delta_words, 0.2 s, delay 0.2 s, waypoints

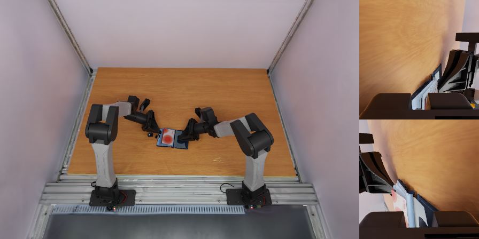R 10 931 424, -85 52 9, 51 85 -9, 7. L -101 932 463, 86 50 -8, 49 -87 -7, 0. Camera 947, 1 86 50, 100 -1 0

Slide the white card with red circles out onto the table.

R left 16 up 10 away 7 tipaway 1 tipleft 1 open 1 L left 9 down 27 near 8 tipnear 1 cw 1 tipleft 6
